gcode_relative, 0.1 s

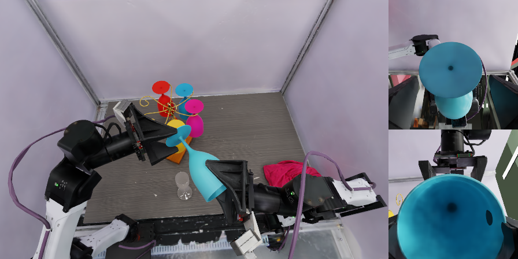R 53 -11 543, 19 98 7, 4 -8 100, 80. L 147 70 548, 38 -92 -6, 1 -6 100, 88. Camera -96 26 979, 53 -3 -85, -7 -100 -1

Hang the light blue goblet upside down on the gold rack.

T1 G91 G1 X0.0 Y0.0 Z0.0 A0.0 B0.0 C0.0 S60.2
T2 G91 G1 X1.0 Y-4.3 Z-1.0 A0.0 B0.2 C-0.5 S88.2
